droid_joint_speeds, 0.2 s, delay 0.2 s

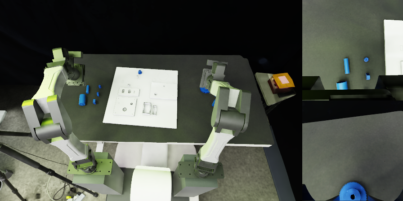R joints -11 103 58 3 -1 0, 443 -328 51, 74 -12 -66, -17 -99 0, 51. L joints 15 93 74 -39 8 12, 371 336 128, 55 1 -83, 1 -100 0, 29. Camera -172 -42 878, 52 3 -85, 3 -100 -1

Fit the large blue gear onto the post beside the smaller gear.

[0.02, 0.05, 0.00, 0.00, 0.02, 0.01, 0.31, 0.00, 0.00, 0.00, 0.00, 0.00, 0.00, 0.62]
